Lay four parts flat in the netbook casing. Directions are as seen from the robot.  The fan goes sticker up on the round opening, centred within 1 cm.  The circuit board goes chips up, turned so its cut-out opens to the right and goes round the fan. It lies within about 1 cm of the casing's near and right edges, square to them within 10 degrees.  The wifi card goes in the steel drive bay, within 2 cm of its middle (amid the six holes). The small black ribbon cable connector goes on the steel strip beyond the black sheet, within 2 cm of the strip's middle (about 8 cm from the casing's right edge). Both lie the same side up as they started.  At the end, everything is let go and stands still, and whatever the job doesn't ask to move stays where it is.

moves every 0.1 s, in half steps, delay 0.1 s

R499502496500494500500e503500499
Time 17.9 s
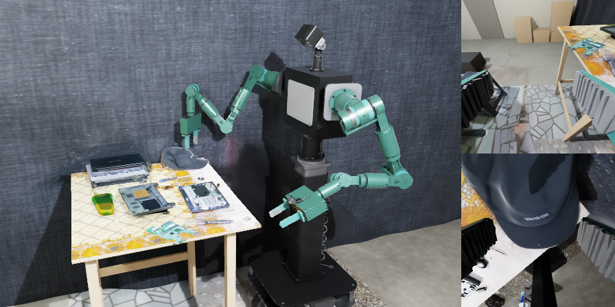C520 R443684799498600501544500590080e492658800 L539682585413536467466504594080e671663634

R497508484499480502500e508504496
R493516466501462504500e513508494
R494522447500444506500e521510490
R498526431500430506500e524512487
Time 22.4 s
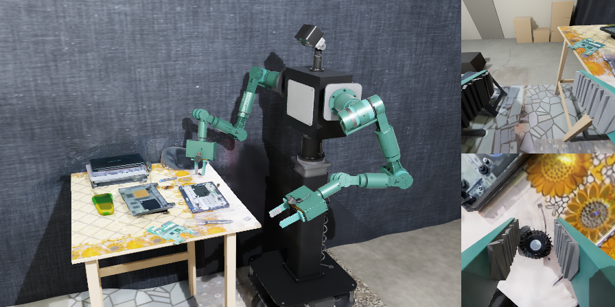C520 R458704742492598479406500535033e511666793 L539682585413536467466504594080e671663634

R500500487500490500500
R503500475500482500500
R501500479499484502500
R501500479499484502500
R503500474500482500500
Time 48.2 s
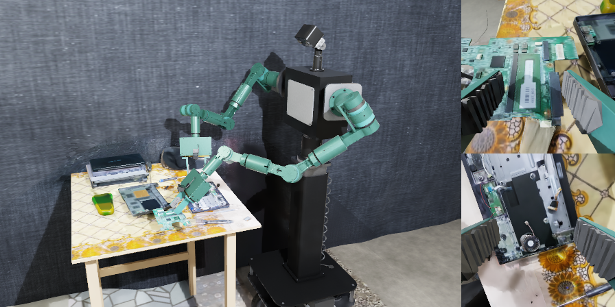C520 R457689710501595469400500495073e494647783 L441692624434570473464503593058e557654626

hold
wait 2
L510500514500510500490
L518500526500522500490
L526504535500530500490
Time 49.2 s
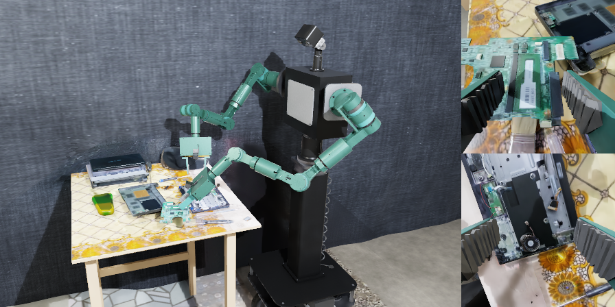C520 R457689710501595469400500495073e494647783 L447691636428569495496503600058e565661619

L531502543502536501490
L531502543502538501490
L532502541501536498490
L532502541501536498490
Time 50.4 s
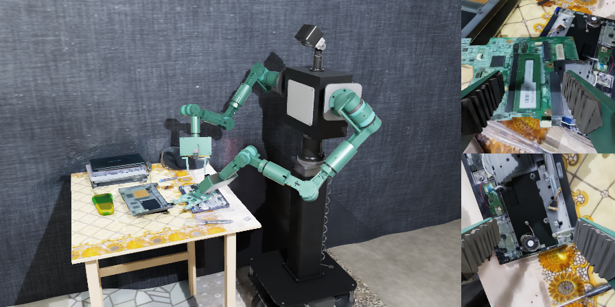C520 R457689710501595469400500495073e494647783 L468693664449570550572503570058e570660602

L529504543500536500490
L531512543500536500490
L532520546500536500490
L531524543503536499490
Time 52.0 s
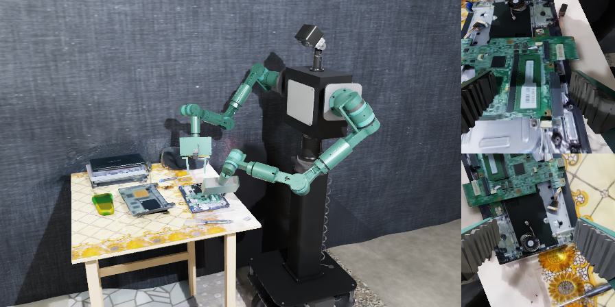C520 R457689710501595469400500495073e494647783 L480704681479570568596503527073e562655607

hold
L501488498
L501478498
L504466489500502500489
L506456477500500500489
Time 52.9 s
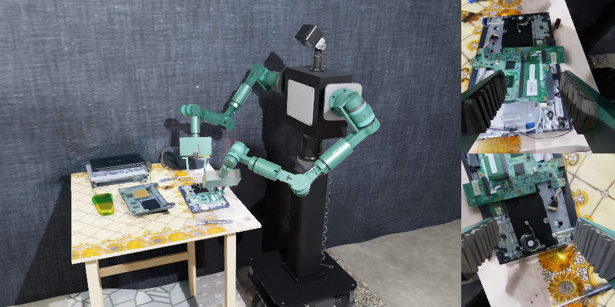C520 R457689710501595469400500495073e494647783 L481693676478569569596504527053e562653602

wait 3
L501500498e501500498
L507500492497498497500e500498494
L514502486492494493500e501496485
L521506478489492490500e503492480
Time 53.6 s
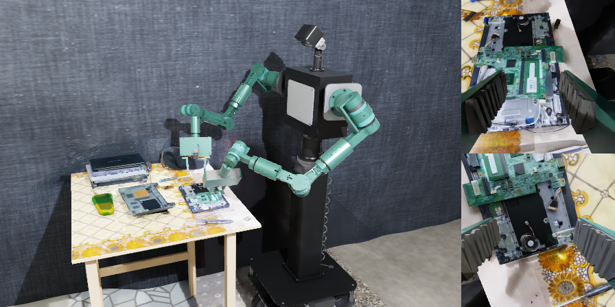C520 R457689710501595469400500495073e494647783 L482692674479571568596502528052e562653600

L525508471485490488500e505490474
L532510465481486487500e507490470
L538512461480484486500e508488467
L542516456480482486500e509486465
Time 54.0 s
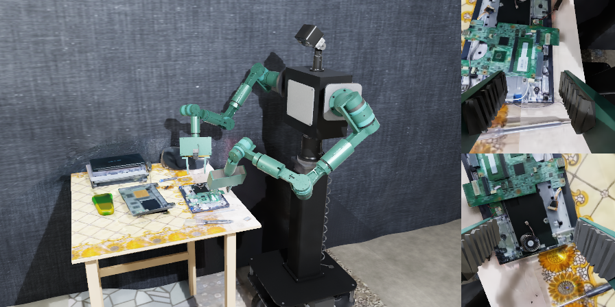C520 R457689710501595469400500495073e494647783 L489694669481580557593496537052e563651595

L546516451478480485500e509484463
L549518448478478485500e509484463
L549516448477476487500e511484464
L551516446478476490500e511484464
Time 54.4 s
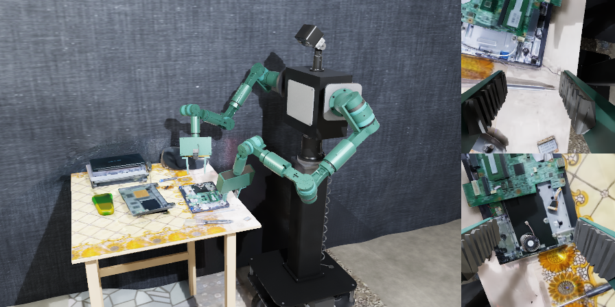C520 R457689710501595469400500495073e494647783 L500698657483591539584493554052e566647586

L551516448480476491500e512484466
L548514451481476493500e511484470
L544512456483478494500e510486474
L538510461485482495500e508488477
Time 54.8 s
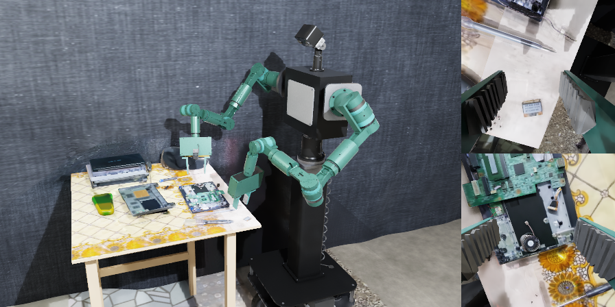C520 R457689710501595469400500495073e494647783 L509701649483595525574496568052e568645581

L531506467488484498500e509490482
L523504477492488499500e508492484
L514504486496494499500e505496491
L505502493e503498497
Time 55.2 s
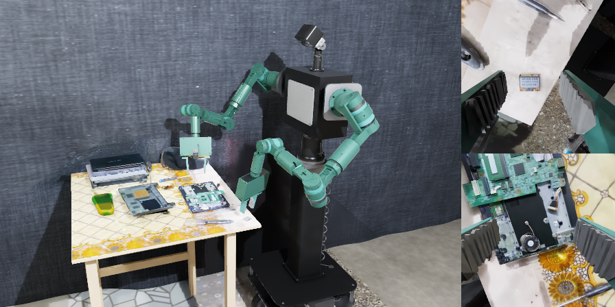C520 R457689710501595469400500495073e494647783 L515702643483597516566499575052e569643577

hold
hold
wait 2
R505500491497498501500e500500500
R520496469496492501500e498494495
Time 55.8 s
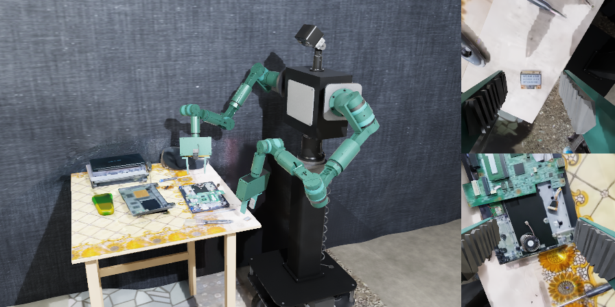C520 R458689710502595469400500495073e494647782 L515702643483597515566499575052e569643577

R540494442496484501500e494482487
R558494423494480500500e490472481
R572496413492476499500e488466481
R580502414494476498500e487460478
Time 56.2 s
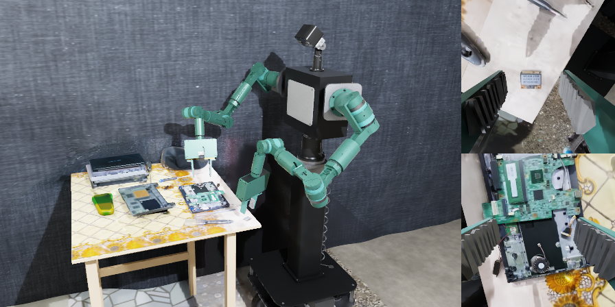C520 R467689698505594466401500483073e492643780 L515702642483597515566499575052e569643577

R581510423497478497500e486454476
R573518439499482497500e484452479
R557524455501490498500e483452481
R535528468e485450482
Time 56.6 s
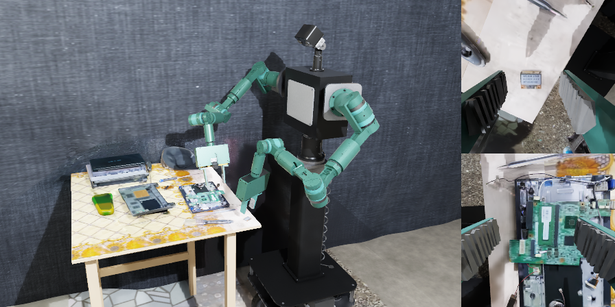C520 R482692683512593466405502470073e489633776 L515702642483597515566499575052e569643577

R512528479502500501500e487452484
R494524487503504503500e491456484
R482518491502508505500e494462487
R479512494502508505500e495470490
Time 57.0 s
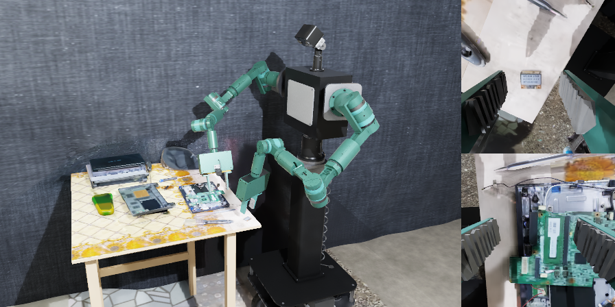C520 R484698680511594467404501471073e487625773 L515702642483597515566499575052e569643577

R484506496e498482493
R494500498e499494497
hold
hold
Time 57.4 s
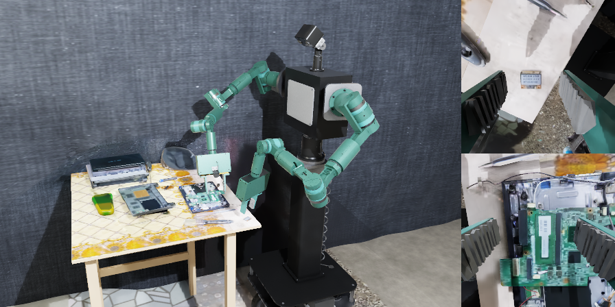C520 R482699679509594468403500474073e486621772 L515702642483597515566499575052e569643577

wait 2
R501512498
R501524496499500502500
R502526494499500504500
R501514496
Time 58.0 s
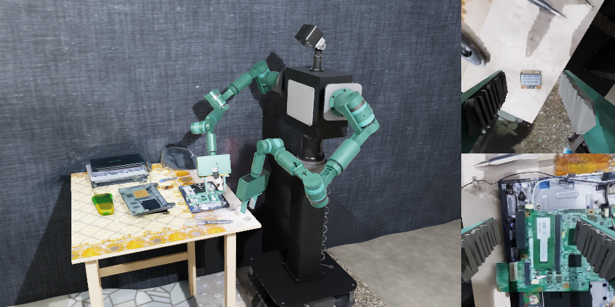C520 R481701678507594467403499474073e487622771 L515702642483597515566499575052e569643577

R501512498
R501518498
R503518499499500502500
R502512501
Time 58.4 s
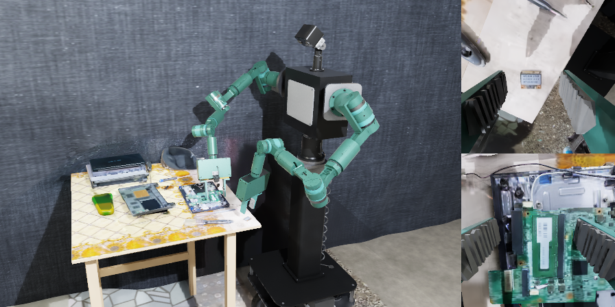C520 R481705678506594467404497474073e488623771 L515702642483597515566499575052e569643577

R500510500
R500506500
hold
R500500500500500500467
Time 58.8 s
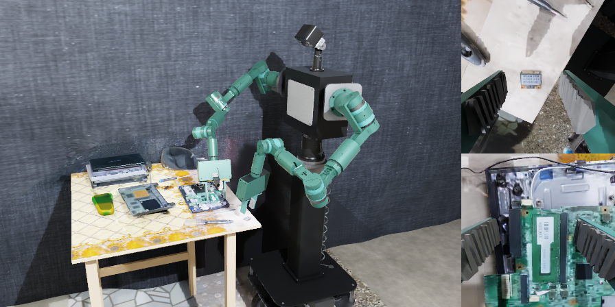C520 R481707678506594467403497474073e489624771 L515702642483597515566499575052e569643577

R500500500500500500467
R500500500500500500476
R500500500500500500483
R500500500500500500483
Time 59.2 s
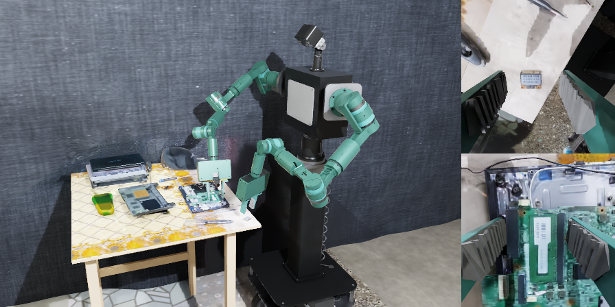C520 R481707678506594467404496474058e489624771 L515702642483597515566499575052e569643577

R500500500500500500483
R500486500
R500472500
R500468500
R498466499
R498480499
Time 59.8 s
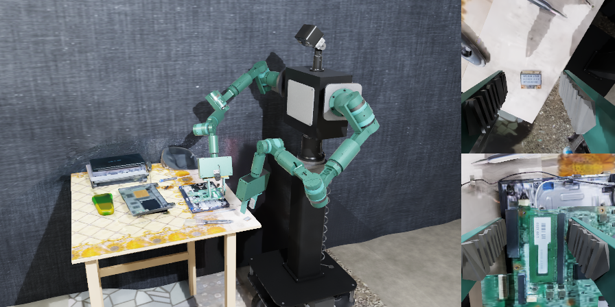C520 R483702677506594467404497473058e488623771 L515702642483597515566499575052e569643577

R498494499
hold
hold
R496500505500510500490
R491502507500522500490
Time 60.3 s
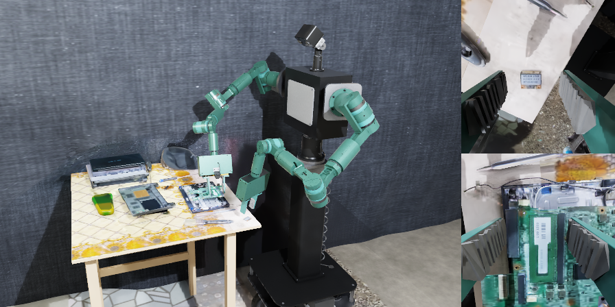C520 R482700677506594466403497475058e487622772 L515702642483597515566499575052e569643577

R485502512500530500490
R484502513500534500490
R482502515499534502490
R482502515499534502490
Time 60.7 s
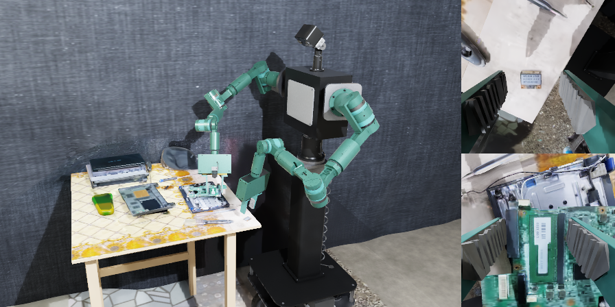C520 R479700680498594466400497498058e485623775 L515702642483597515566499575052e569643577

R482500515500536500490
R484500515500536500490
R484502513500536500490
R482502515502536501490
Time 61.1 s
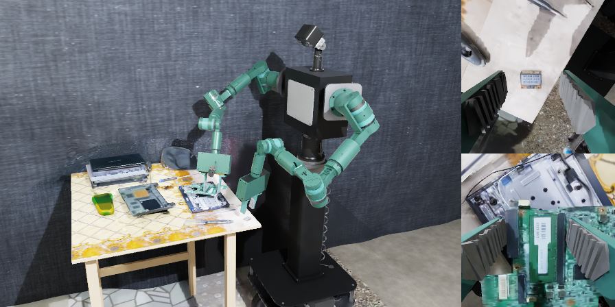C520 R475700683488594468404497529058e483624777 L515702642483597515566499575052e569643577

R483500513502534501490
R484500513499534502490
R486500514499536502490
R484502515500536500490
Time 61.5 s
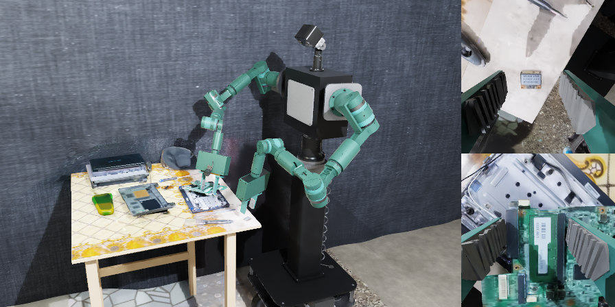C520 R471700686480594472414497551058e483624777 L515702642483597515566499575052e569643577

R483500513500536500490
R485500512500534500490
R493500506500520500490
R493500508500518500490
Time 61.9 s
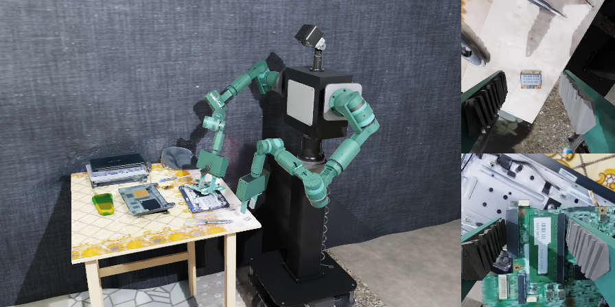C520 R468701689473594478430497571058e485624775 L515702642483597515566499575052e569643577

R490500509500524500490
R491500507502522501490
R491500507500520500490
R491500507500520500490
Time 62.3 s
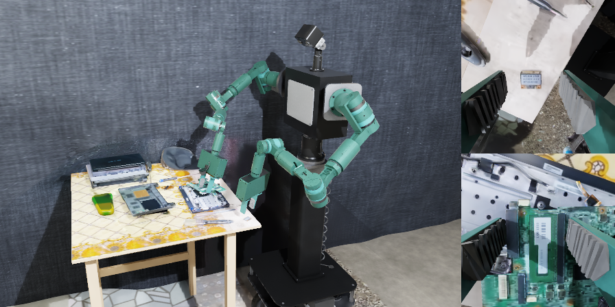C520 R467701691470594483443497582058e486624773 L515702642483597515566499575052e569643577

R491500507500518500490
R494500504500516500490
R494500504500514500490
R496502505500512500490
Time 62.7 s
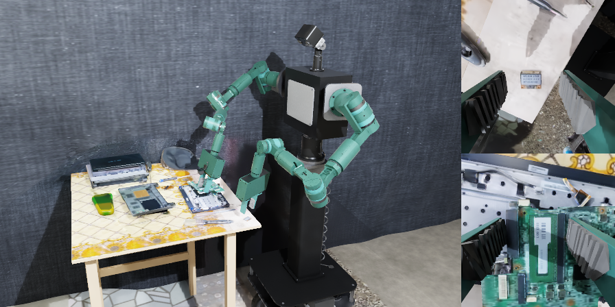C520 R465701692469594487453497588058e487623772 L515702642483597515566499575052e569643577

R496502505500512500490
R494502504500510500490
R495502502500510500490
R497502503500508500490
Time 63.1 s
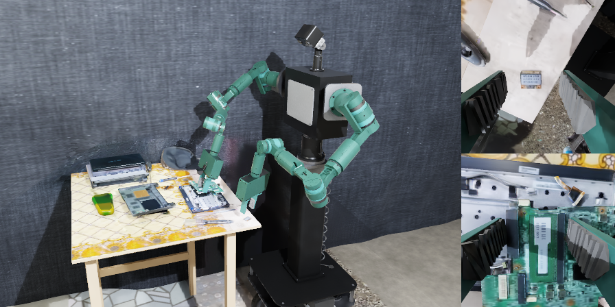C520 R464702694468594490461497592058e488623771 L515702642483597515566499575052e569643577

R500502500
R500504500500502500490
R500504500
R499504502501502498490
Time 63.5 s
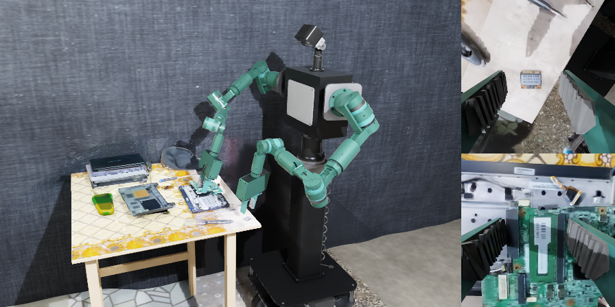C520 R464702694467594491464496593058e489623770 L515702642483597515566499575052e569643577

R497504501
R498504499
R501504498500502500490
R500504500
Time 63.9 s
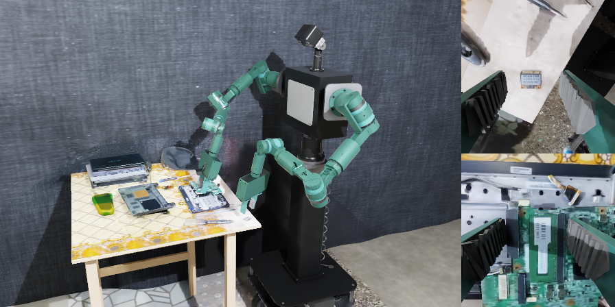C520 R463703694468594492465496594058e489623770 L515702642483597515566499575052e569643577

R500504500
R500504500501502498490
hold
hold
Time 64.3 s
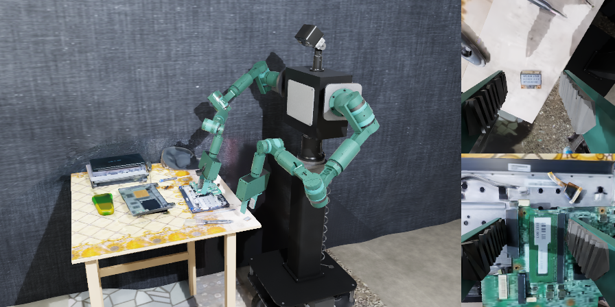C520 R463704695468595493467496594058e490623769 L515702642483597515566499575052e569643577

hold
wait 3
R501502496
R502502494
R504504495
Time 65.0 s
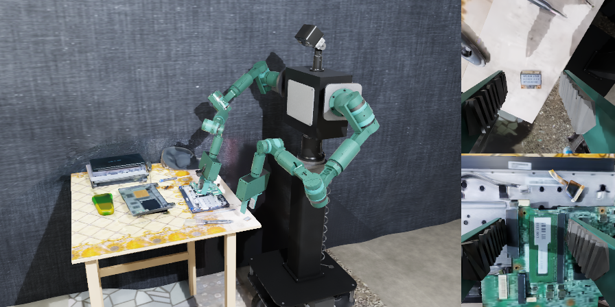C520 R463705694469595493467496594058e490623769 L515702642483597515566499575052e569643577

R502506494
R501508496
R500506500
hold
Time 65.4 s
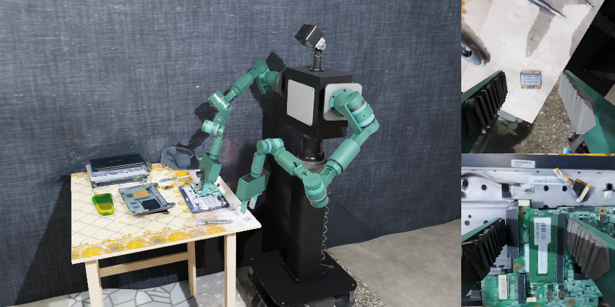C520 R464705693468595492467496594058e492623768 L515702642483597515566499575052e569643577

hold
R500500500500500500514
R500500500500500500509
hold
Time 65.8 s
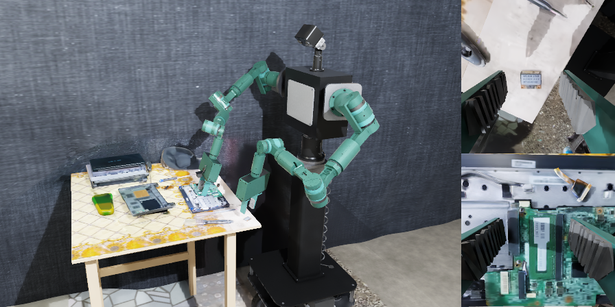C520 R464705693468595492467496594065e492623768 L515702642483597515566499575052e569643577

hold
hold
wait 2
R500486500
R499474502
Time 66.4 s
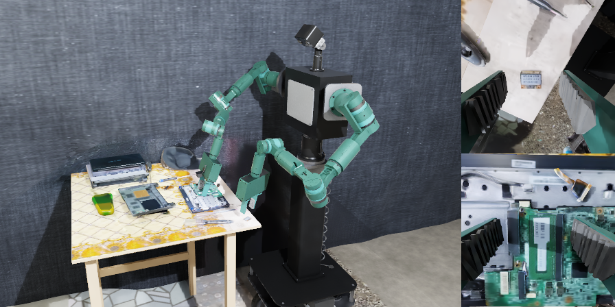C520 R464705693469595492466497594067e490622769 L515702642483597515566499575052e569643577

R498456518
R493440531
R487432548
R487428559
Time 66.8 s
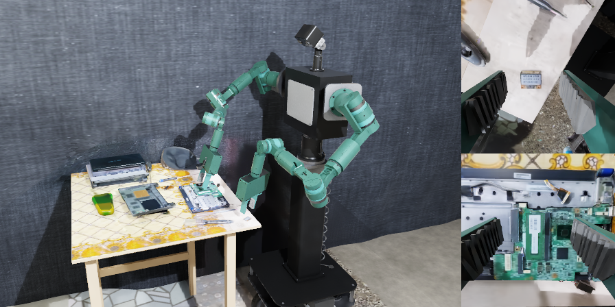C520 R464695697469595491466497594067e486621773 L515702642483597515566499575052e569643577

R485426565
R486426563
R486436555
R488446545
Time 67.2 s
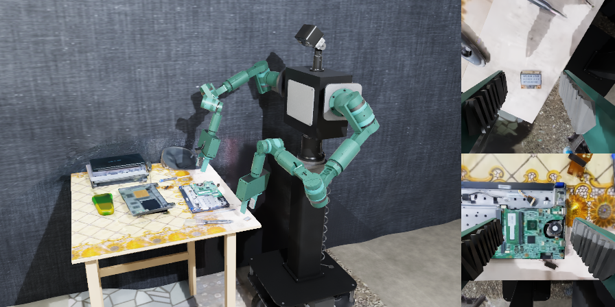C520 R462680709469595492465497594067e476616783 L515702642483597515566499575052e569643577

R493472525
R497492508
hold
hold
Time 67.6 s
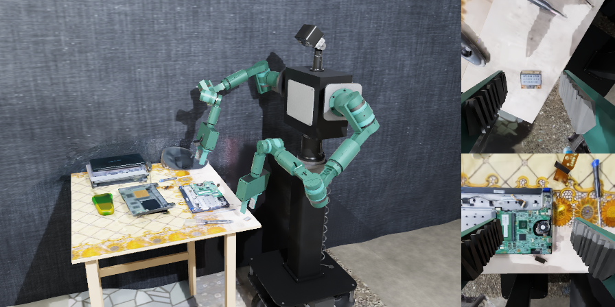C520 R460674714468595492466496594067e472614787 L515702642483597515566499575052e570643577

L501514496500500500494
L503528492500502500494
L505534491500502500492
L503534491499500502493
L502526494500500500495
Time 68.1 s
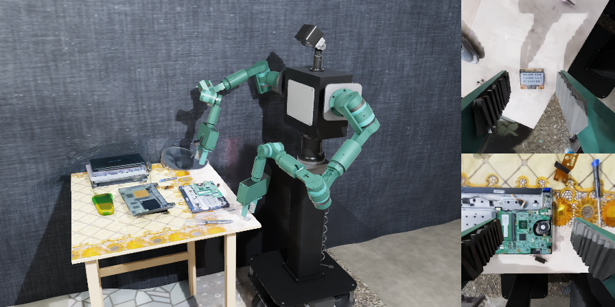C520 R460674714468595492466497594067e472614787 L516707641483597515566500575044e572644576

L501518498
L500512500
L500510500
L500506500
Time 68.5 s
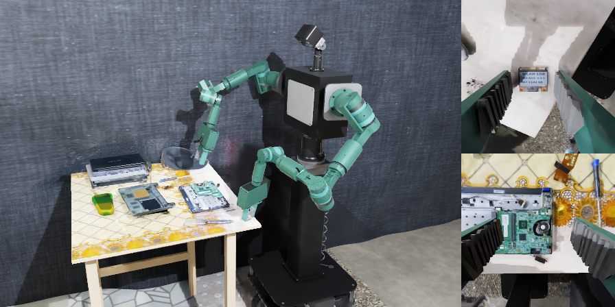C520 R460674714468595492466497594067e472614787 L516711640483597515566500575041e573645576

hold
L500500500499500502485
L500500500499500502485
L502500501500500500492
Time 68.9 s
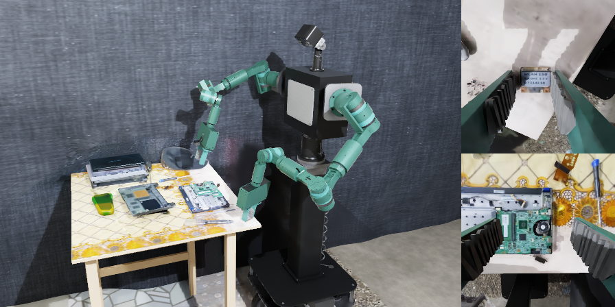C520 R460674714468595492466497594067e472614787 L516711640482597515566501575032e574646576

hold
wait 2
L500486500500500500506
L500472500
L498460499
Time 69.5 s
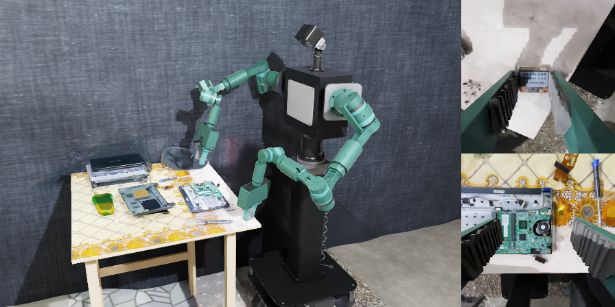C520 R460674714468595492466497594067e472614787 L517710641483597515567500575030e573645576

L498452499
L498458499
L498464499
L500480500
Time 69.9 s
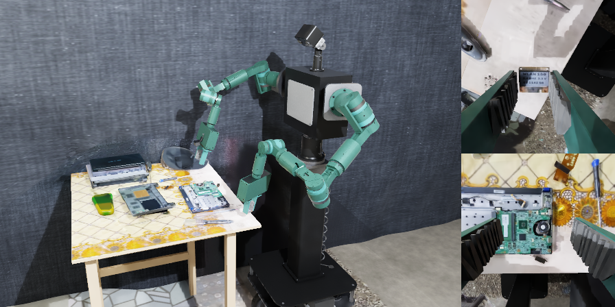C520 R460674714468595492466497594067e472614787 L516701641483597515567500575030e571642575

L500494500
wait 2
L494500504e494500504
L477502511e484500515
L456504522e472502530
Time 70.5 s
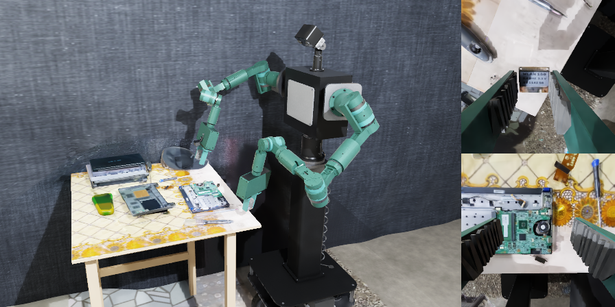C520 R460674714468595492466497594067e472614787 L515700641482597515566500575030e569642576

L438506535502500501500e460502545
L426506545e453500558
L417506553503500499500e447496568
L414504560e444492578
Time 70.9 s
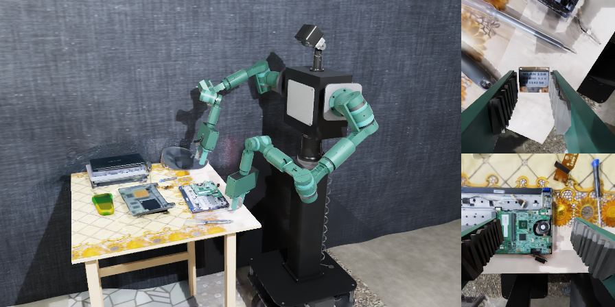C520 R460674714468595492466497594067e472614787 L502701648483597516566499575030e561641586

L415502565e446488585
L418500568e449484588
L425498566e455480588
L434496563e462478586
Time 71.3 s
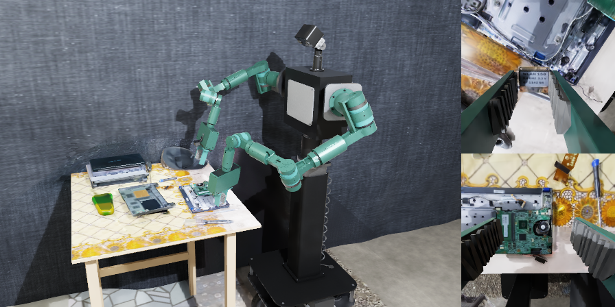C520 R460674714468595492466497594067e472614787 L484702660484597516566499575030e550639604

L447496557e469476580
L458494551e477476570
L466494541497502501500e482478561
L476496530e487484546
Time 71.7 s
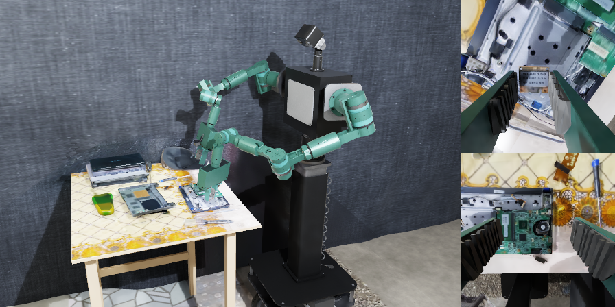C520 R460674714468595492466497594067e472614787 L473702671484597516566499575030e543634619

L488496517e494490528
L495498507e498496510
hold
hold
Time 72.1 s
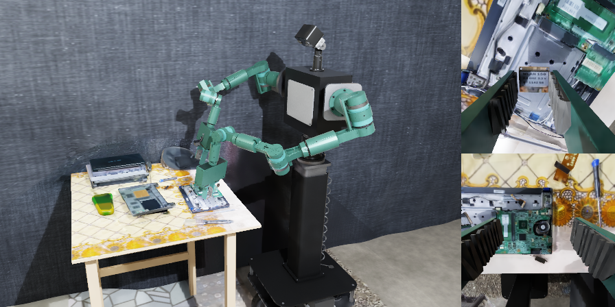C520 R460674714468595492466497594067e472614787 L471702674483597515566500575030e542632625

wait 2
L500510500
L502518501
L502524501
L502526501
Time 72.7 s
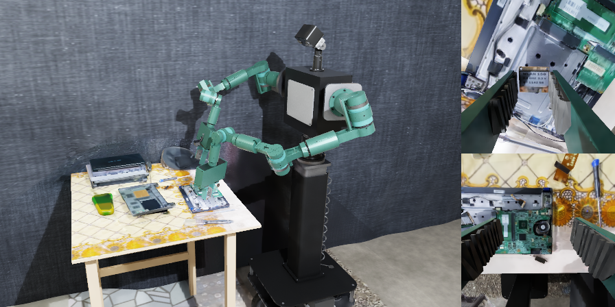C520 R460674714468595492466497594067e472614787 L471703674483597515566500575030e542633625

L500518500
L500512500
L500506500
hold
